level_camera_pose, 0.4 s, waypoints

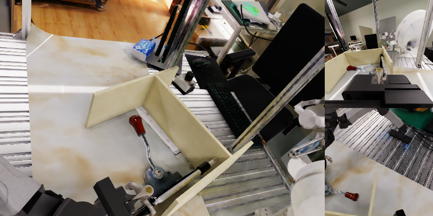R 146 610 289, 78 5 63, 62 12 -78, 5. Camera 765, 25 68 69, 94 -34 0
R537652322578505563562512422005

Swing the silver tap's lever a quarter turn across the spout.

R536653323582507557556512418000
